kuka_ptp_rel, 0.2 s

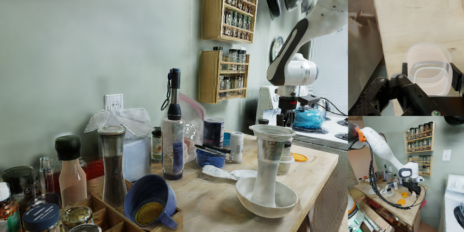R joints -15 19 -24 -127 12 143 -41, 423 -342 64, -2 0 -100, 10 100 -1, 56. Camera 110 716 339, 68 -71 -21, -72 -69 2

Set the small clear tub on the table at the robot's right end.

PTP_REL {A1 -0.10, A2 0.80, A3 0.22, A4 0.19, A5 0.24, A6 0.40, A7 -0.05}
GRIP(16.1)
